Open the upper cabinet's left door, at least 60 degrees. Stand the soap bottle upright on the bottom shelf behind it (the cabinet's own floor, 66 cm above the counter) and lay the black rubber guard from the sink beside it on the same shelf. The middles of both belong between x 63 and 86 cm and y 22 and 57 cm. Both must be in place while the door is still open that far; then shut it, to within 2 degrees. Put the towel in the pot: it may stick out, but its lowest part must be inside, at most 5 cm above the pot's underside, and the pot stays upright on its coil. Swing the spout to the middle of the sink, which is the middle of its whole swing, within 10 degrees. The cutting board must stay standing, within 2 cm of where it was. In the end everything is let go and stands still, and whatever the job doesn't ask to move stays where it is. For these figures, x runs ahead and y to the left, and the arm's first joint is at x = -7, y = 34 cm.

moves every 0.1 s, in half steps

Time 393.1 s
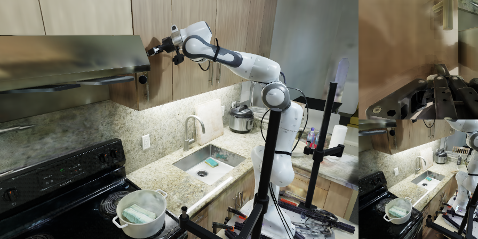C521 R458529546410538522476500403002e608564485

R541500507502504504514
R592502494502504504508
R637520485502506504540
R674544468496504504534
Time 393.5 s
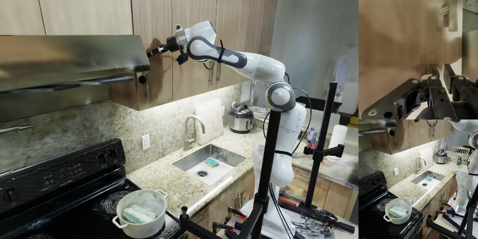C521 R466528547411538526473502404018e615565485

R689564445496498504540
R693580430496496504540
R644570436496496504540
R593554447498498504540
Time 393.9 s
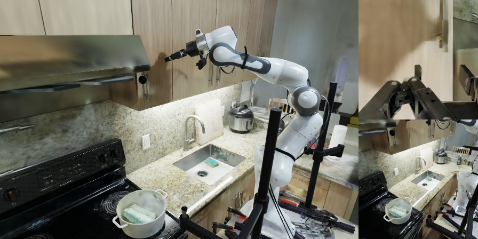C521 R489534543411538524474501403055e638569483

R546538461498498504537
R517528474500502502528
R506522483500502502519
R504516485500504502510
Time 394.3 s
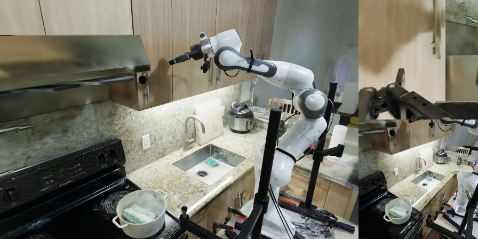C521 R491537540410537523475500403088e644571482

R509510489
R511506493
R512502497
R508500499
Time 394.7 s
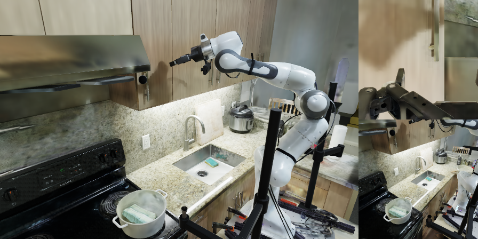C521 R492538539410537524474500403088e645572481

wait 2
R496500502
R496500502
R496500502
R496498502
R496498502
R496498502
R496498502
R496498502
R496498502
R498496502
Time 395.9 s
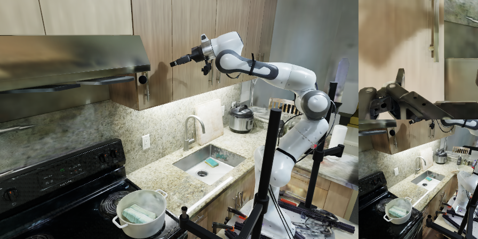C521 R493539538410537524474500403088e646572481

R498496502
R498496502
R500496502
hold
hold
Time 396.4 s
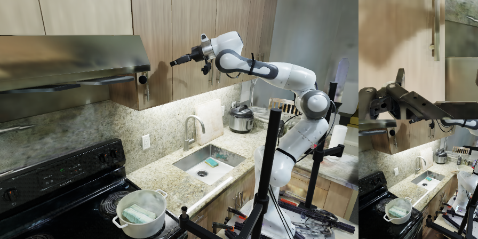C521 R493538539410537525474500404088e645572481

hold
hold
hold
hold
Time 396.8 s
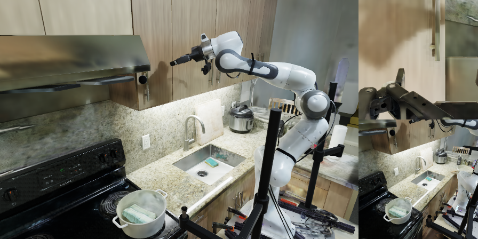C521 R493538539410537525474500404088e645572481

hold
hold
hold
hold
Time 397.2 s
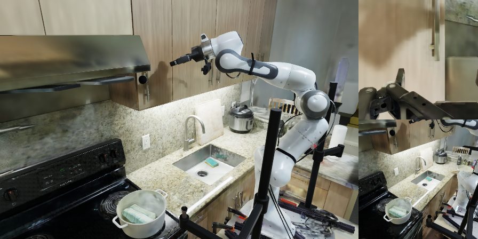C521 R493538539410537524474500403088e645572481

hold
hold
hold
hold
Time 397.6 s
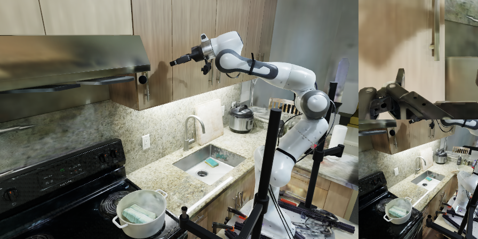C521 R493538539410537524474500403088e645572481

done
